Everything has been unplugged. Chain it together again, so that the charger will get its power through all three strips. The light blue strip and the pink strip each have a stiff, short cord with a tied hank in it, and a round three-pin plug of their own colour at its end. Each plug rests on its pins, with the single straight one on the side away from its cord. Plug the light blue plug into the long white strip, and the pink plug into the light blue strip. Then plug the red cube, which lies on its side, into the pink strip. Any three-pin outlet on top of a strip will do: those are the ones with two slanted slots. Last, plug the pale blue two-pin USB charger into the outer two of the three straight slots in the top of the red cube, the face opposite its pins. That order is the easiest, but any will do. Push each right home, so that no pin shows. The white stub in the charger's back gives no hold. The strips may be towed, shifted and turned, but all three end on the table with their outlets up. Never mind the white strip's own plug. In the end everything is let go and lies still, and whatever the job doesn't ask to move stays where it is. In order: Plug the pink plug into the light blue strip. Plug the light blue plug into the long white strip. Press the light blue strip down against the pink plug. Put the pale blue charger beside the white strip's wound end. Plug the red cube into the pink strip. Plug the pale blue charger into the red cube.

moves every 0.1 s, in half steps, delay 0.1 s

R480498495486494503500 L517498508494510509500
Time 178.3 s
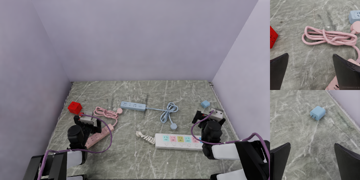C548 R606685359538517591592498462089 L436686357511520597599508487089

R459498491473488507500 L533496515489522517500
R440490487463482512493 L548490525485532527493
R429490487458478515493 L554472536486538531493
R429516478446478515491 L556474535485540533491
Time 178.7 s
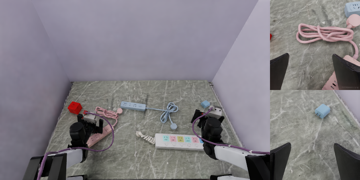C548 R598679359529528591595498470082 L442686360521529593595516474081

R430538468437478513500 L557486528481540534495
R430542463434478513494 L557496522478540534493
R429532461438480515500 L558500521478542534500
R429524461441480515494 L557506522476542533494
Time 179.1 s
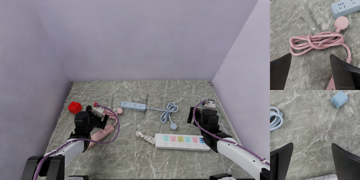C548 R588681357517553583598498482075 L450684365531542585585527455074

R429524461441480515500 L555510521476542533500
R429530461441480515494 L555512521476542533494
R430530460442480513500 L555510521478542534500
R429528461444480515494 L555514521479544533493
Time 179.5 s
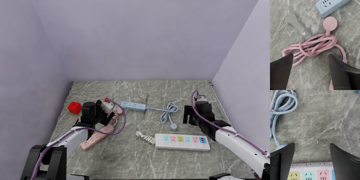C548 R579683354506571570600500492069 L457685369538555575573532439068

R427526463446480515500 L553516521479544533495
R432526467449482515493 L547520518479540530493
R440524470455484512500 L541518512480536526500
R450520471461486512500 L534514508485532521500
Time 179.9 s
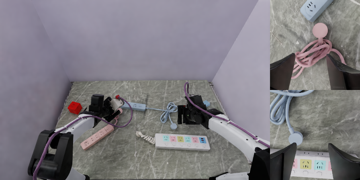C548 R569687352495586551600505501062 L464689373541568561555535424060

R467512476473490507500 L523506503490524516500
R471506481479492507500 L520502505493520513500
R473504485480494506500 L518498507493518510500
R472504489483494506500 L521496512494516509500
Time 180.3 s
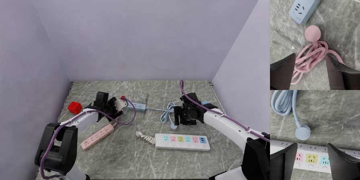C548 R566689349490591540599509505062 L467691373541574553545534417060

R472504492483494506500 L520496514496516510500
R474506489483494506500 L520498511496516510500
R473504490483494506500 L518498510496516510500
R477502492486494503500 L514496511497512509500
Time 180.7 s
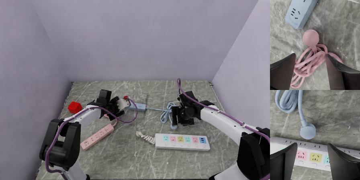C548 R563690349487593533599512507062 L469692374542577548538533414060

R482500490490496502500 L509492508497508506500
R489496492493496501500 L507490507499506504500
R493496493 L506488508
R493496496 L506488508
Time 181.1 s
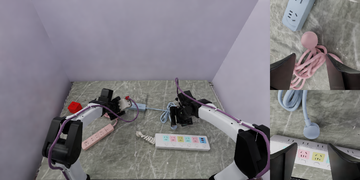C548 R561691348485594530599513508062 L470693374541579545535532412060

R494494497 L506490508
R496496499 L506490508
R497498497 L504494504
hold
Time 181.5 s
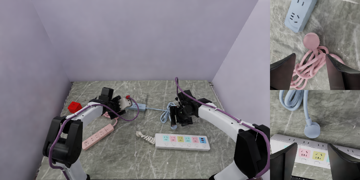C548 R561690348485594529599513508062 L471691375541579545534533412060

hold
hold
hold
hold
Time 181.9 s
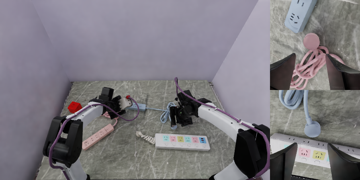C548 R561690348485595529599513508062 L471692375541579545534533412060

R497516506501500501489 L507510507504500499488
R496528510503502503489 L513520513507498499488
R493538513503502503492 L517528517508498500492
R496534510 L514524514507498499500
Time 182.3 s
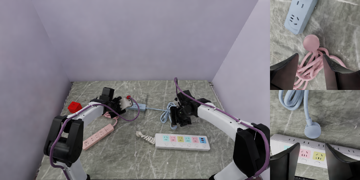C548 R560693349485595529599513508051 L473693377541578546532535412048

R497534509 L509526511506496500500
R496530507 L504524507504496499500
R496530507 L504526507
R497532506 L504528504
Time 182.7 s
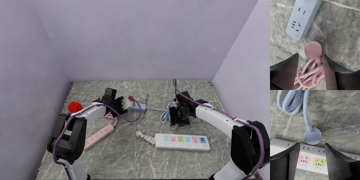C548 R560695350485594529599513508051 L474695379541578548532537413048

R497530506503502503500 L504528504
R497530506 L504526504
R496526504 L504522504501494499500
R497520503 L503516503501494499500
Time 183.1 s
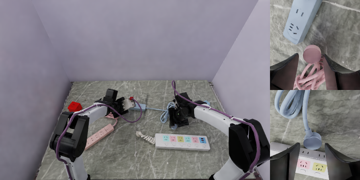C548 R559698351484594529599514509051 L475698380541578547531536412048

R499516501 L501510501503494497500
R501514499 L500506500501494496500
R500514497 L497508500501494496500
R501512496 L497508497500494497500
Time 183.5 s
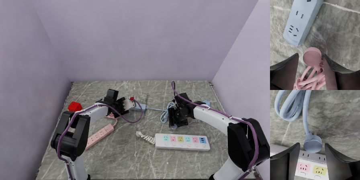C548 R559700351484594530599514509051 L475698380541578548531537413048

R500506500 L497508497500494497500
L497508494
L497508494
hold
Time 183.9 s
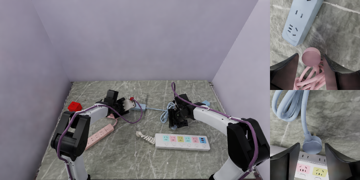C548 R559700351484594531599515508051 L475699380541577548533537413048

hold
L500496503
hold
hold
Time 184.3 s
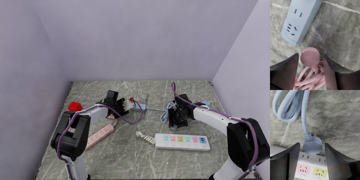C548 R559700351484594531599515508051 L475699380541577549534537414048

hold
R501500499500500500460 L500498500500500500460
R501500499500500500460 L500498500500500500460
R501500499500500500462 L500498500500500500464
R501498499500500500465 L500498500500500500465
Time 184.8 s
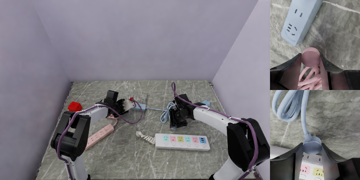C548 R559700351484594531599515508036 L475699380541577549534537414035

R501500499500500500465 L500498500500500500465
R501500499500500500465 L500498500500500500465
R501474499499502499490
R501450499497506497490
R508430477491518494490
R512412462489530492490
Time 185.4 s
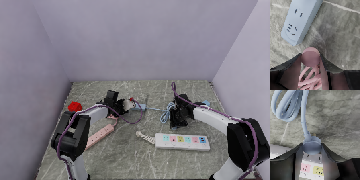C548 R559698350485595528599515506036 L475699380541577549534537414035

R516418457490530490490
R525428446491534486490
R532446442491534483490
R533456440491534483490
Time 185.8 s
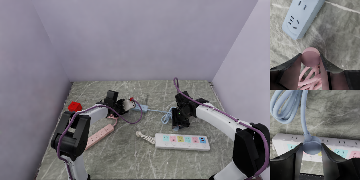C548 R560690341491597522599511490036 L475699380541577549534537414035

R531464452493528485490
R531482460494526486490
R528496466494522486490
R525504469497520486490
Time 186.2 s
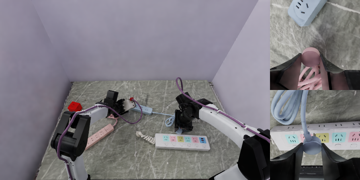C548 R562688336496598519598507480036 L475699380541577549534537414035

R522502474498518487490
R521498481500516489490
R521494487503514489490
R521496487501512487490
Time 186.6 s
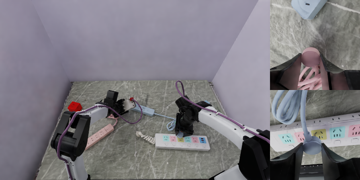C548 R563691332500599516596504473036 L475699380541577549534537414035

R521498484501512487490
R520494488501510490490
R518490493501508490490
R517486497504506490490
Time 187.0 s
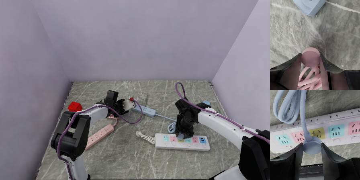C548 R563692331501599514596503471036 L475700380541577549534537414036

R517486497504504490490
R517486497504504490490
R517486497504504490490
R514486497503502491490
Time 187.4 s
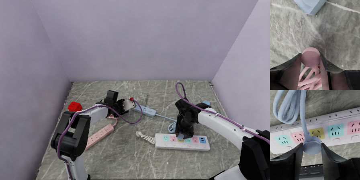C548 R564692331503599515595502469036 L475700380541577549534537414036

R511490497501502493490
R507494499
R503496503
R497496506
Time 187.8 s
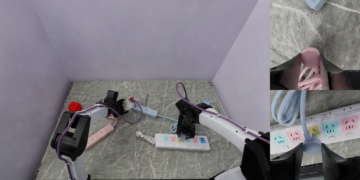C548 R566691330507599515595498468036 L475700380541577549534537414036

R496496507
R496496507
R496496507
R496498507
R497498506
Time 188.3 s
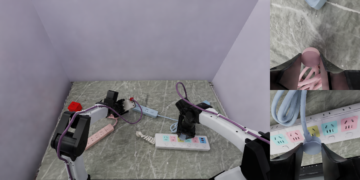C548 R566690330507599516595498468036 L475700380541577549534537414036

hold
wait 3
R499508501503500503490
R500514503507502501490
R500514503507502501490
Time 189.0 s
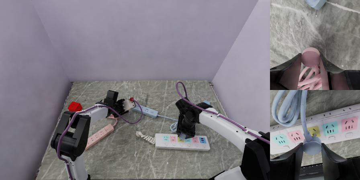C548 R565690331506598516595499468036 L475700380541577549534537414036

R500514500
R501510499
R501508499
R501510499
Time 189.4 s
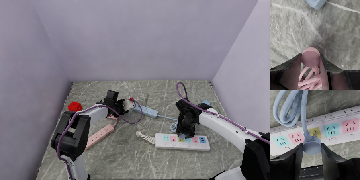C548 R565691331506598518595500468036 L475700380541577549534537414036

R503510497
R501508499
hold
hold
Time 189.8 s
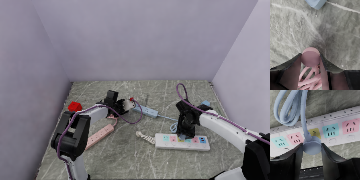C548 R566692331506598519595500468036 L475700380541577549534537414036

hold
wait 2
R500502497
R500504497497500500490
R501506496
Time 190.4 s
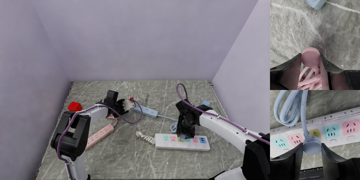C548 R566692331506598519595500468036 L475700380541577549534537414036

R500508497496500499490
R500510497
R500512497494500497490
R501514496494500497490
R501516496491500497490
R503520497491500497490
R503522497491500497490
R503522497493500499490
R503524497
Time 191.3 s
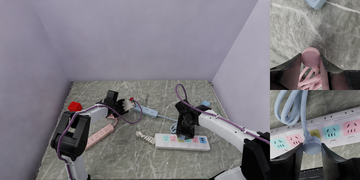C548 R565694331507598518595499468036 L475699380541577549534537414036

R501526499496500499490
R500526500497500500490
R501526501500500500490
R500524503501500501490
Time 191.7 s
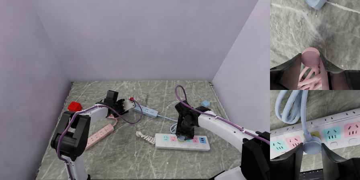C548 R566696331507598519595500468036 L475699380541577549534537414036

R500520503
R500512503
R500510503
R500500500
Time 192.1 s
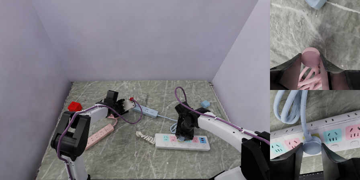C548 R566697331506598519595500468036 L475699380541577549534537414036

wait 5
R500506497
R503512494
R504514493496500499490
R504520490
R505522486494500497490
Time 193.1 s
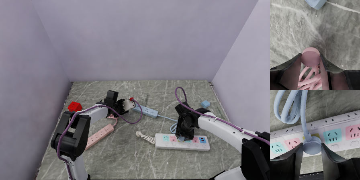C548 R566697331506598520595501468036 L475699380541577549534537414036

R507528484491500497490
R508528483490500496490
R510528479489500494490
R511532474486500495490
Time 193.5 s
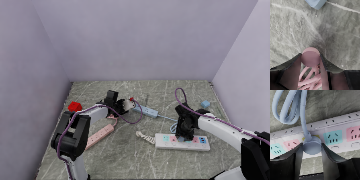C548 R566698330506598520595501468036 L475699380541577549534537414036

R512536470484500493490
R512538470484500493490
R515542467483500492490
R517546463480500492490
R518550459479500490490
R518550459479500490490
R519554455476500490490
R500500500500500500490
hold
R500504497
R501504496
R501504496499500499515 L500476500497498500490
R500504497499500499515 L500452500496496499490
R511468506501506496515 L526432508484484496490
R523432514504510496500 L550426512472474492490
R539424535508518491500 L569448512465470493490
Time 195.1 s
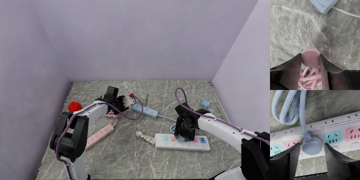C548 R566697331507598520594500467050 L478688383540577550539535415036

R553428555513522490500 L574488508459470493490
R569452559511528486500 L561536495452468498490
R574472559508528483500 L549558490446468501490
R571484561508528483500 L547552492449466501490
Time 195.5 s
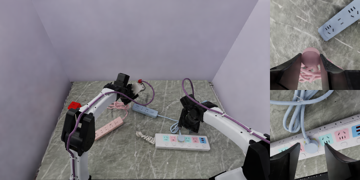C548 R574687342515595529589499454050 L493680389539581543552520417036

R570488566508526483500 L552538498456468499490
R570488571510528484500 L551546497460470498490
R570488580515528484500 L544562492462470499490
R569488584517528486500 L535580490460472500490
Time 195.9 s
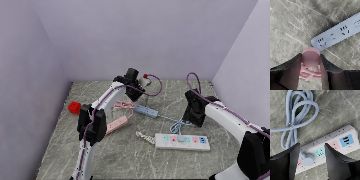C548 R584686351526592529582495443050 L503681392537585538562507422036

R570492585518528484507 L515576487466478503490
R570494588518528484507 L501562484473486505490
R570496588521528484505 L493542482482490504490
R572500587521528484505 L493528487487494504490
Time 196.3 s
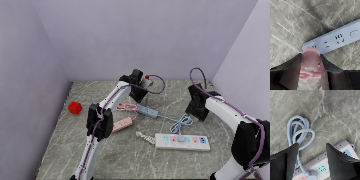C548 R592687361535588531575494434056 L504687391535588532567501426036

R575502587521530484500 L494526492492496503490
R575502587521530484500 L496526493493498504490
R576504588521530484500 L496528493493498504490
R576506585521530484500 L496528493493498504490
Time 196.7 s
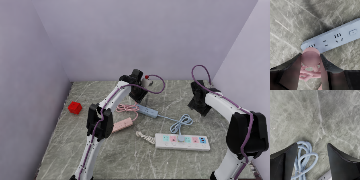C548 R601689372545583532565494424061 L504687391534589531568500427036

R572506581521528484500 L497524494494498503490
R556502563518522487500 L496514496
R550502552514518489507 L499506496
R547502543513516490507 L499502496
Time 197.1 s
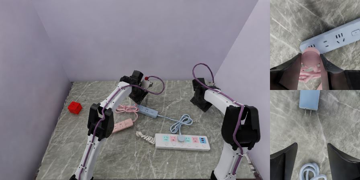C548 R609692381553578532556496417065 L504690390533590530569499427036

R547504543513516490505 L499502496
R546506536511514491500
R540506531510512493500
R534502528510510493500 L501494501
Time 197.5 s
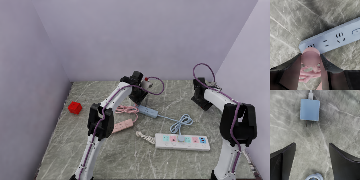C548 R613694384556576532552497415067 L503691389532590529569499427036

R533498529508510494500 L501492504
R531498528508510494500 L503492503
R531500528508510494500 L503492503
R530502524507510496500 L501492504
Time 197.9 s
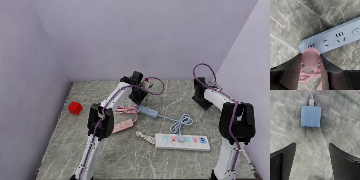C548 R615695386558575532550498414067 L503691389532590529569499427036

R526500520506508494500 L503492503
R523496517504506496500 L501492504
R520494514504506496500 L501492504
R519492513504504496500 L503492503
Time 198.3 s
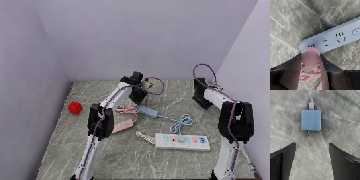C548 R616696387559574532549498413067 L503691389532590529569499427036

R519494513504504496500 L503492503
R518496510503504497500 L503492503
R517496508 L503492503
R511498506 L501492504
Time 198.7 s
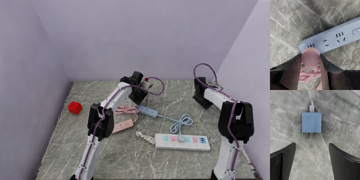C548 R617695388560573532548499412067 L503691389532590529569499427036

R504498501 L501492504
L501494504
L501494504
L503494503
L501494501
L501494501
L501494501
L500494500
L500496500
L500496500
L500496500
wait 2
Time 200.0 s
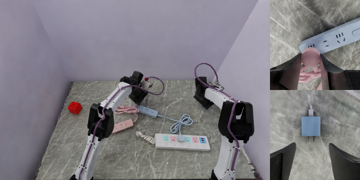C548 R618695389561573532547499412067 L504691390532590529569499427036

hold
hold
hold
hold
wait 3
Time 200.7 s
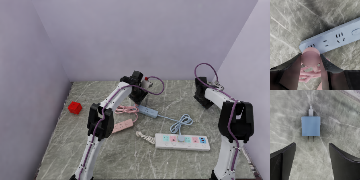C548 R618695389561573532547499412067 L504690390532590530569499428036

hold
L500508500499496501490
L501514499499492501490
L501520499497488503490
L501520499497490503490
L499520496497492503490
L497520494496494501490
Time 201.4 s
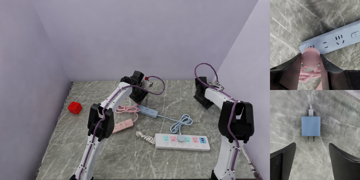C548 R618695389561573532547499412067 L504690390532590531571500430036

L494520494496496501490
L494518494
L496516496
L496512496
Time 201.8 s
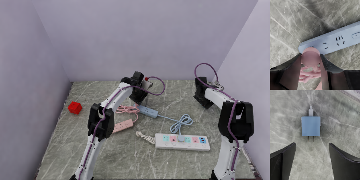C548 R618695389561573532547499412067 L504692390531590531572499430036

L497508497
L497506497
L497504497
L497504497
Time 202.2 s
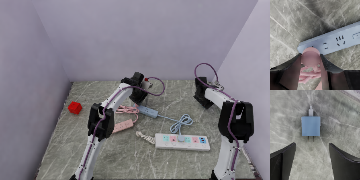C548 R618695389561573532547499412067 L504692390531590531572499431036

L499504499
L499502499
hold
hold
